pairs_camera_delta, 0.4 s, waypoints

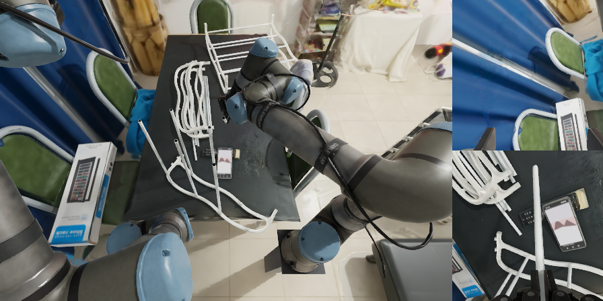R 4 -121 871, -34 55 77, 86 50 2, 9. L -404 -279 438, -53 -13 84, 78 31 54, 88. Camera 972, 0 -52 -86

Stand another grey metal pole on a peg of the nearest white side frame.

R: position x=+48 y=+169 z=-75 rotation rx=-25.2 ry=+2.3 rz=+18.7 grip=-8 | L: position x=+0 y=+0 z=+0 rotation rx=+0.1 ry=+0.0 rz=-0.1
